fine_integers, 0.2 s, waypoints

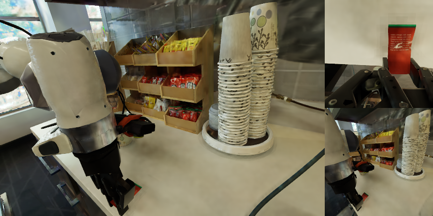R 294 -252 22, 1 -2 -100, 7 -100 2, 35. Camera 202 -516 338, 66 64 -38, 66 -74 -12
29363,-25203,2192,31165,1113,81,3471

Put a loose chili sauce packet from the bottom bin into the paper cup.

30612,-24539,1800,31428,686,-86,32
